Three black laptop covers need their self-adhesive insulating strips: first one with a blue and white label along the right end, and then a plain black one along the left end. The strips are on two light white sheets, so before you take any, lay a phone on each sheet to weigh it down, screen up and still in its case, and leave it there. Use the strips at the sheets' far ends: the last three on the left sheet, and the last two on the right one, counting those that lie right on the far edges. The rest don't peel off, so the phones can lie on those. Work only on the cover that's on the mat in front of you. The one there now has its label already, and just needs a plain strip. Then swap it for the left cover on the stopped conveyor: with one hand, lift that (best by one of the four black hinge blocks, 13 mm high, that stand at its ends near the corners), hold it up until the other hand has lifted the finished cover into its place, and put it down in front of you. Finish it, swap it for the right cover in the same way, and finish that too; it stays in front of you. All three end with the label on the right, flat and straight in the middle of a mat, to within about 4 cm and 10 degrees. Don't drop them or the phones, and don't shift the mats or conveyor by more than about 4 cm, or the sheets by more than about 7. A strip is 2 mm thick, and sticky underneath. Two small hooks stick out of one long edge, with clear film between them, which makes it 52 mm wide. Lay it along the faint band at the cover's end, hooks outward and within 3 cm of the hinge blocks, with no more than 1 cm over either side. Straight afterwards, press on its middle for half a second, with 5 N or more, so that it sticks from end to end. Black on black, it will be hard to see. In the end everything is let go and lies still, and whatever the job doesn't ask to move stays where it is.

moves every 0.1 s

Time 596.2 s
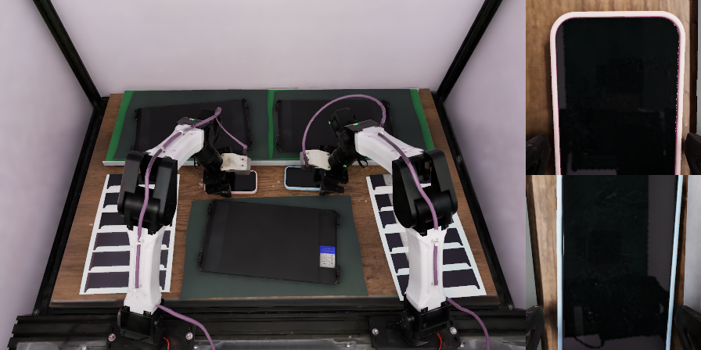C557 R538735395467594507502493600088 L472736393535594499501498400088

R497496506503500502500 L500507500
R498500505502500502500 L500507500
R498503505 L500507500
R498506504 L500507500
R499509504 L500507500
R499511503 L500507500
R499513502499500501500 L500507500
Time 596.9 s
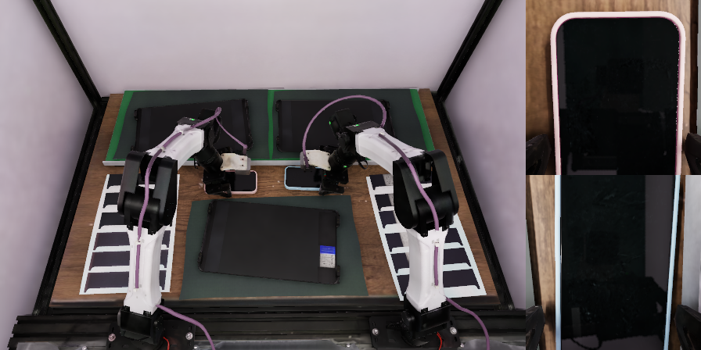C557 R538735395467594509502492600088 L472736393535594499501498400088

R499514500497500501500 L500507500
R499514498494500501500 L500507500
R499514498494500501500 L500507500
R499514497493500501500 L500507500
R499514497493500501500 L500507500
R499514497493500501500 L500507500
R499514497493500501500 L500507500
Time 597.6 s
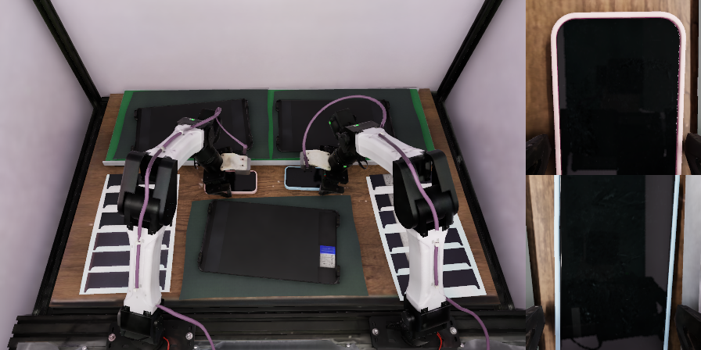C557 R538735396467594508502492600088 L472736393535594499501498400088

R499514497493500501500 L500507500
R499514497493500501500 L500507500
R499514497494500501500 L500507500
R499514497494500501500 L500507500
R499515497494500501500 L500507500
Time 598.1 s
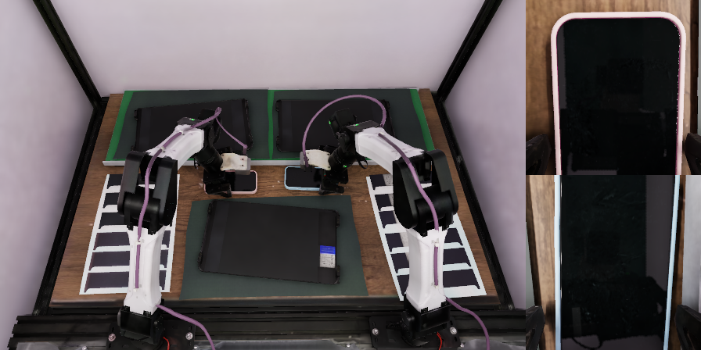C557 R538735395467594508502493600088 L472736393535594499501498400088

R499516497493500501500 L500507500
R500516497493500501500 L500507500
R500519496493500500500 L500507500
R501521496493500500500 L500507500
R501522495492500500500 L500507499
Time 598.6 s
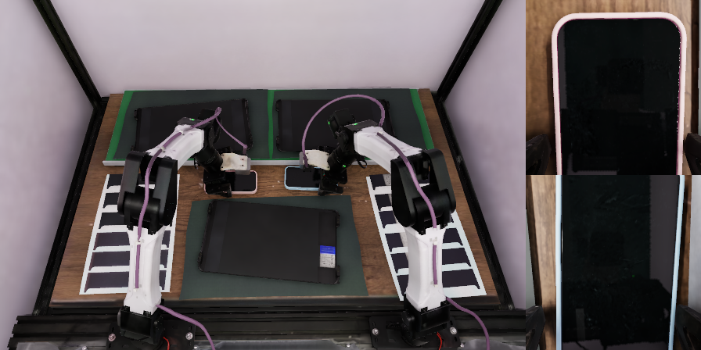C557 R537736395466594505502495600088 L472736394535594499501499400088

R502523495492500500500 L500507499
R502521496493500499500 L499507499
R503521496494500499500 L499507499
R503520495494500499500 L499507499
R503520495494500499500 L499507499
R503520496494500499500 L499507499
R503520496494500499500 L499507499
R503520495494500499500 L499507499
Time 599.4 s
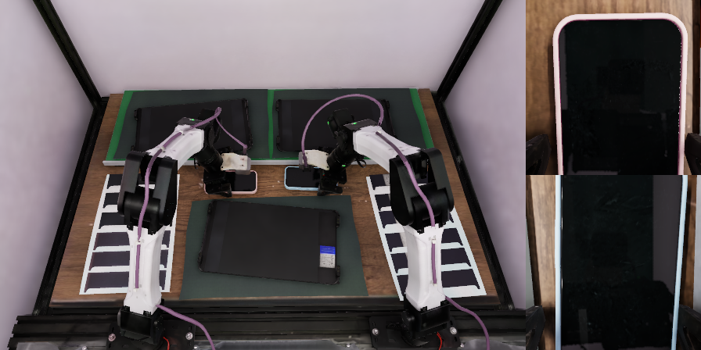C557 R537737395466594504502497600088 L472736394535593499500499400088

R504520495494500499500 L499507499
R504520495495500499500 L499507499
R503518496495500499500 L499507499
R503516496495500499500 L499507499
R502510497495500499500 L499507499
R502504498495500499500 L499507499
R501499499495500499500 L499507499
R501494500495500499500 L499507499
R501495500495500499500 L499507499
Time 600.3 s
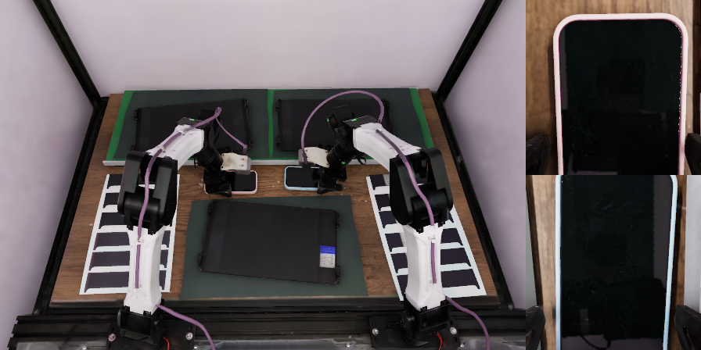C557 R536734396466594503502498600088 L472736394536593499500499400088

R501499500495500499500 L499507498
R502507498495500499500 L499507498
R502511498496500499500 L499507498
R502515498496500499500 L499507498
R503518498496500499500 L499507498
R503521498496500499500 L499507498
R502524498496500499500 L499507498
R502527498496500499500 L499507498
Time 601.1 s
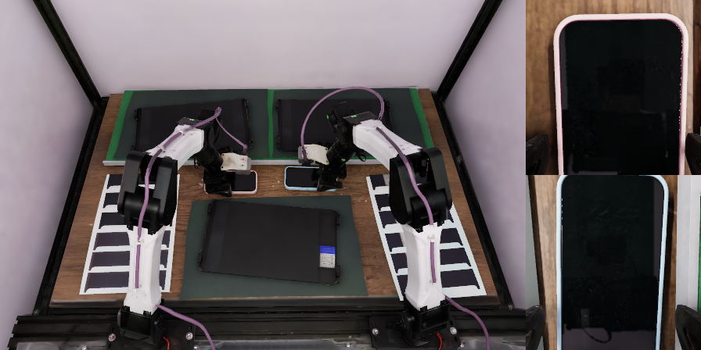C557 R536733396465594502503499600088 L472736394536593499500499400088

R503529499496500499500 L499507498
R503530499497500499500 L499507498
R503532498497500499500 L499507498
R504532498497500499500 L499507498
R504532499497500498500 L499507498
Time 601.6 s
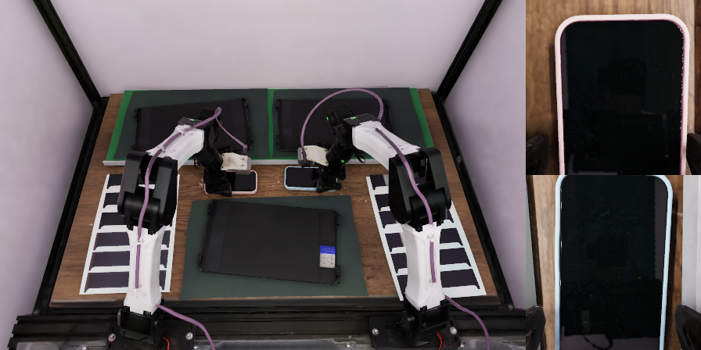C557 R536734396464593502502499600087 L473736394536593500500500400088

R504530499497500498500 L498507498
R504529499497500498500 L498507497
R504528499497500498500 L498506497
R505528498497500498500 L498506497
R505528498497500498500 L498506497498500503500
R505528498497500498500 L498506497498500503500
R505528498497500498500 L498506497498500503500
R505527498497500498500 L498506497
R505528497497500498500 L497506497
R505527496497500498500 L497506497
R505527494497500498500 L497506497
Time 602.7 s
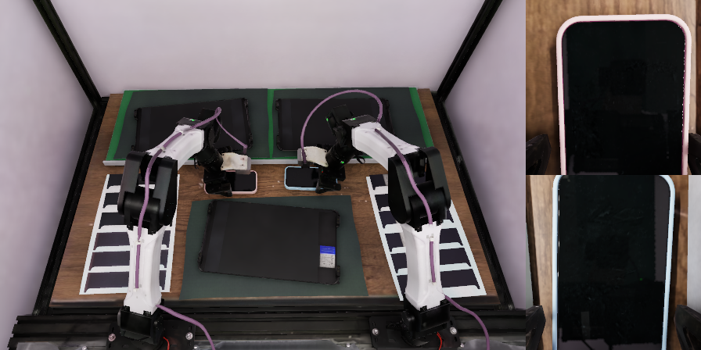C557 R535735396464593502502499600087 L473737394536593500500500400088

R504526491497500498500 L497506497
R504525489497500498500 L497506497
R504522487497500497500 L497506497
R505520487496500497500 L498506497
R505520485495500497500 L497506497
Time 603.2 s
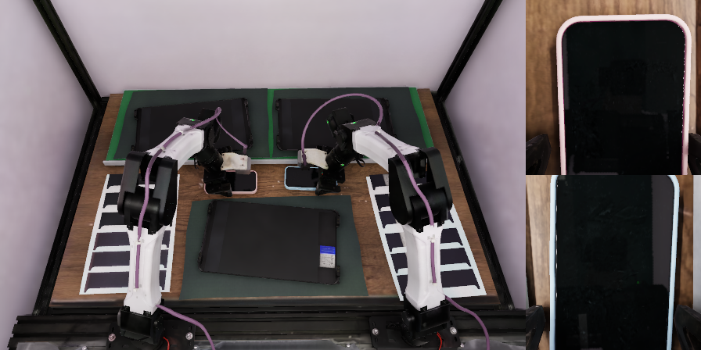C557 R535737396463593504503497600087 L473737394536593500500500400088

R506520485495500496500 L497506497
R505521485494500496500 L497506497
R505521485494500496500 L497506497
R506521485493500496500 L497506497
R506521485493500496500 L497506497
R506521485493500496500 L497506497
R506521485493500496500 L497506497
R506521485493500496500 L497506497
